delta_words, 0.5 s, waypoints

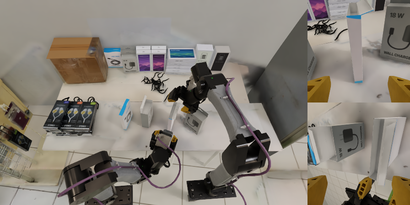R 98 674 422, -54 83 15, 78 56 -29, 69. L 53 781 319, 36 26 90, 93 2 -37, 60. Camera 895, -1 84 54, 100 1 0

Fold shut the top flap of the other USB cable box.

R right 6 down 1 near 9 tipnear 2 cw 1 tipright 1 open 1 L left 2 up 12 away 5 tipaway 2 ccw 3 tipright 3 close 1
